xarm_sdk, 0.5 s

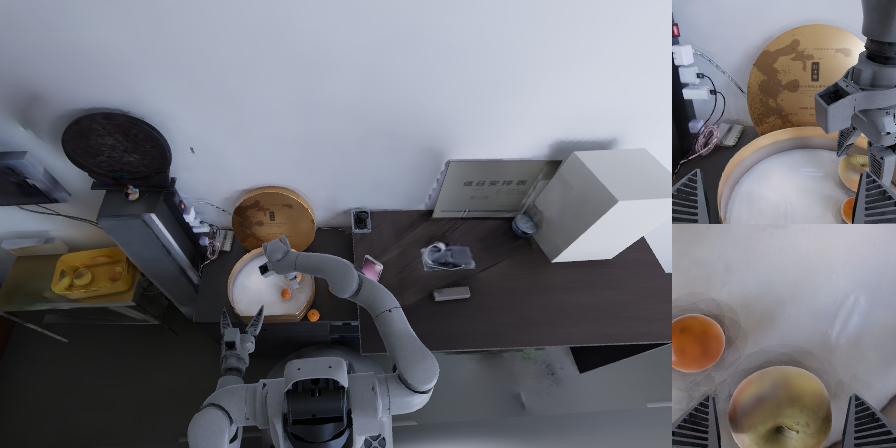R 543 112 51, 17 -5 -98, 93 34 15, 103. L 340 261 220, 93 0 -36, 0 -100 -2, 119. Camera -110 -36 1457, 53 -3 -84, -6 -100 0
right.set_servo_cartesian([542.6, 112.2, 51.1, 171.6, 6.2, 109.3])
right.set_gripper_position(728)
left.set_servo_cartesian([340.4, 261.3, 220.2, -177.5, -69.1, -2.5])
left.set_gripper_position(843)

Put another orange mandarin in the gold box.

right.set_servo_cartesian([542.3, 108.1, 62.1, 171.9, 6.0, 107.8])
right.set_gripper_position(735)
